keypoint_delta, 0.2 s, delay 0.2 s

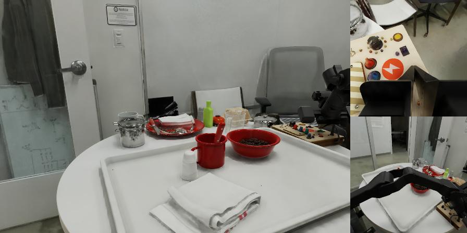R 534 273 826, 9 78 62, 99 -1 -14, 0. Camera 321, -1 26 97, 100 3 0

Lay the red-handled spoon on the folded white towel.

R495471467500500498500500498
